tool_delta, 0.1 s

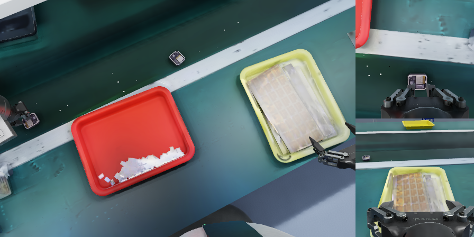R 390 803 204, -30 56 77, 93 -1 36, 103. L -449 895 256, -10 98 15, -84 0 -55, 23. Camera 938, 0 96 28, 100 0 0

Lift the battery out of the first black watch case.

L503501508500500500499
